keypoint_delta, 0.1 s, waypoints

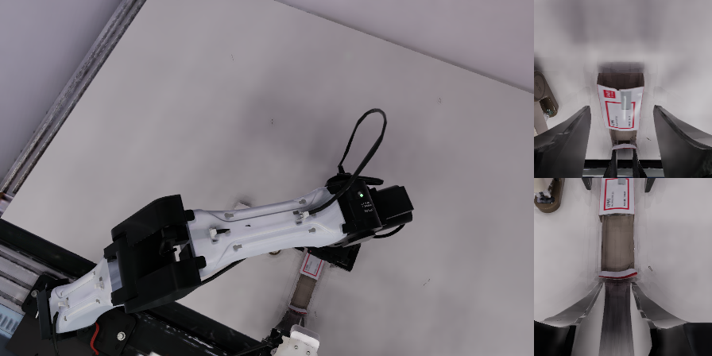R 52 735 -24, 36 35 87, 93 -2 -37, 22. L 100 729 95, 1 100 6, 92 1 -40, 54. Camera 759, 1 95 31, 100 -1 0

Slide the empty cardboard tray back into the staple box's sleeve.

R502502501503501497495501501 L501513503502501497494500501
